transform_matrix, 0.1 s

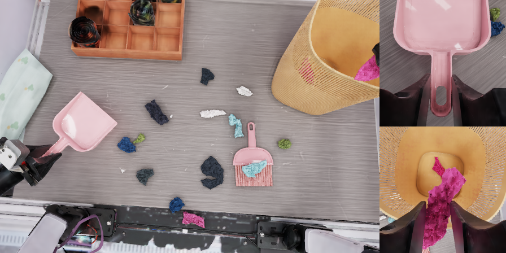R 397 -334 362, 76 -12 -64, -15 -99 0, 31. L 187 360 113, 72 -52 -46, -59 -81 0, 25. Camera 161 -1 751, 18 1 -98, 7 -100 0
right matrix: 0.631 -0.154 0.761 0.397 -0.101 -0.988 -0.116 -0.334 0.770 -0.004 -0.639 0.362; gripper: 0.031
left matrix: 0.373 -0.588 0.718 0.187 -0.268 -0.809 -0.523 0.360 0.888 0.002 -0.460 0.113; gripper: 0.025

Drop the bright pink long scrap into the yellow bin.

right matrix: 0.597 -0.108 0.795 0.423 -0.065 -0.994 -0.085 -0.340 0.800 -0.001 -0.601 0.363; gripper: 0.025
left gripper: 0.000
